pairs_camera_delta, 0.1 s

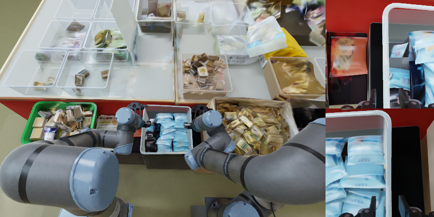R 169 112 1042, -14 23 96, 99 9 12, 35. L -120 102 1037, 13 23 96, 99 -4 -12, 36. Camera 999, 1 -48 -88

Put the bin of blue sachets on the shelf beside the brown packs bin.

R: position x=+0 y=+4 z=+8 grip=+1 | L: position x=+0 y=+5 z=+9 rotation rx=-0.1 ry=+0.0 rz=+0.0 grip=+1
